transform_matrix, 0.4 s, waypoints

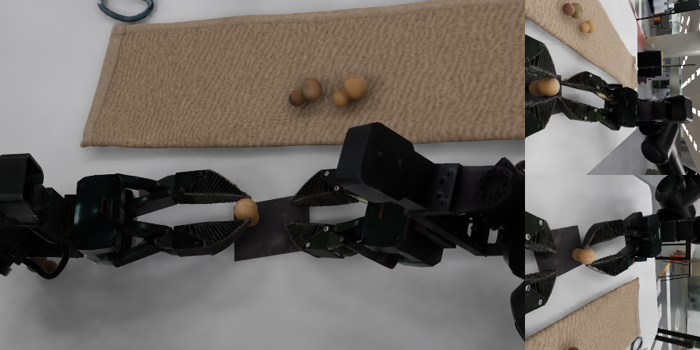R 396 89 10, 13 91 -40, 99 -14 0, 20. L 393 143 29, 16 -96 -24, -99 -16 -1, 22. Camera 149 -211 710, 35 41 -84, 14 -91 -39
right matrix: 0.055 0.990 0.132 0.396 0.400 -0.144 0.905 0.089 0.915 0.003 -0.403 0.010; gripper: 0.020
left matrix: 0.027 -0.986 0.163 0.393 -0.242 -0.164 -0.956 0.143 0.970 -0.014 -0.243 0.029; gripper: 0.022

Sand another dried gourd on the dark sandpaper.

right matrix: 0.065 0.990 0.122 0.392 0.419 -0.138 0.897 0.085 0.906 -0.007 -0.424 0.001; gripper: 0.019
left matrix: 0.032 -0.982 0.184 0.403 -0.249 -0.186 -0.950 0.145 0.968 -0.015 -0.250 0.028; gripper: 0.000
